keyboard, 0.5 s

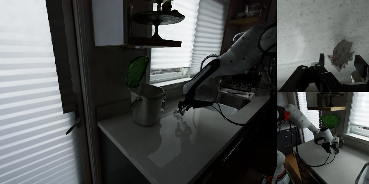R 339 410 906, -16 88 44, -94 0 -34, 54. Camera 720, 1 29 96, 100 -2 0

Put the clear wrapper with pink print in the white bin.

> x54
